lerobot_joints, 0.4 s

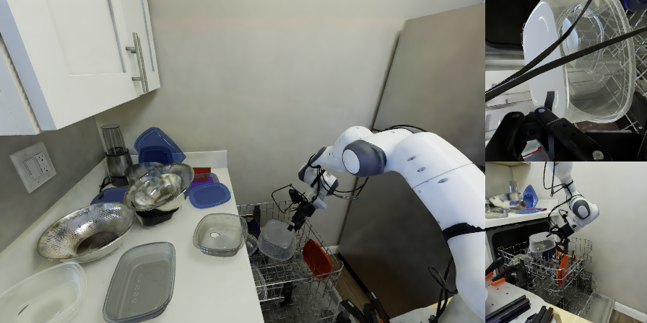R joints 6 55 -14 -91 57 98 106, 543 112 -147, -35 73 -58, 40 -45 -80, 81. Camera -89 531 551, 87 -25 -42, -27 -96 1
{"j1.pos": 5.9, "j2.pos": 55.3, "j3.pos": -14.4, "j4.pos": -91.4, "j5.pos": 56.7, "j6.pos": 98.4, "j7.pos": 105.8, "grip.pos": 93}

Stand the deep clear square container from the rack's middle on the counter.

{"j1.pos": 6.3, "j2.pos": 50.3, "j3.pos": -15.0, "j4.pos": -96.0, "j5.pos": 55.6, "j6.pos": 97.1, "j7.pos": 106.3, "grip.pos": 49}
